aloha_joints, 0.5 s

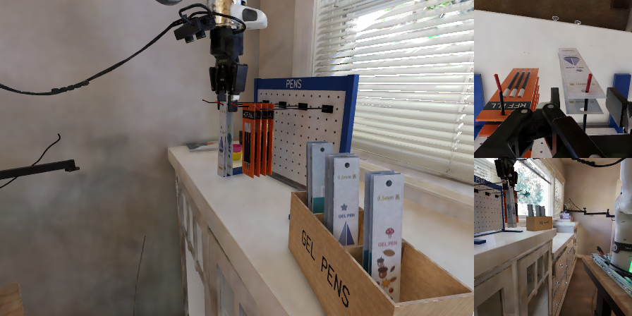R joints -14 1 15 -100 -1 102 15, 571 9 223, -1 0 -100, 22 98 0, 50. Camera 163 -463 272, 66 70 -27, 73 -68 0
[-0.240, 0.019, 0.264, -1.753, -0.017, 1.777, 0.257, 0.57]

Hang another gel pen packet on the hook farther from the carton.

[-0.238, 0.010, 0.266, -1.709, -0.016, 1.726, 0.257, 0.56]
